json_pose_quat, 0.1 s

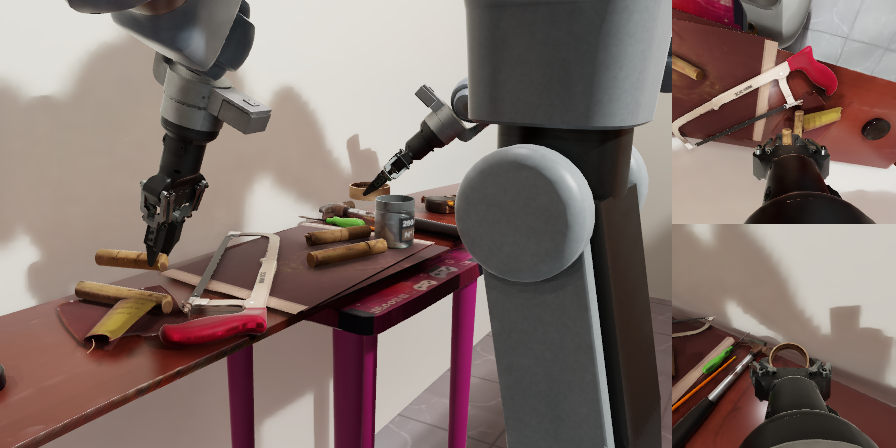R 538 -373 33, 66 33 -68, 45 -89 0, 88. L 422 261 55, 34 7 -94, -23 97 -1, 22. Camera -256 751 296, 60 -76 -24, -79 -62 0
{"right": {"position": [0.538, -0.373, 0.033], "rotation": [0.093, -0.891, -0.210, -0.391], "gripper": 0.088}, "left": {"position": [0.422, 0.261, 0.055], "rotation": [0.175, -0.113, 0.978, 0.017], "gripper": 0.022}}

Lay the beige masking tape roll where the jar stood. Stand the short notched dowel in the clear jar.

{"right": {"position": [0.535, -0.373, 0.051], "rotation": [0.089, -0.893, -0.203, -0.392], "gripper": 0.046}, "left": {"position": [0.422, 0.239, 0.078], "rotation": [0.154, -0.140, 0.978, -0.008], "gripper": 0.000}}
